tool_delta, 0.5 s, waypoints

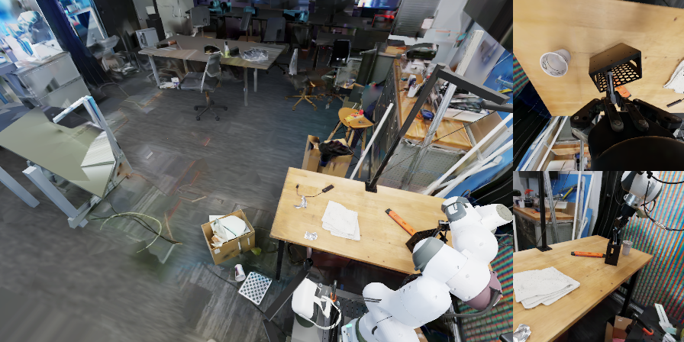R 960 1096 635, 0 94 34, -97 -7 21, 18. Camera 1286, 0 72 69, 100 0 0

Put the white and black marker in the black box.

R515496541500499500482
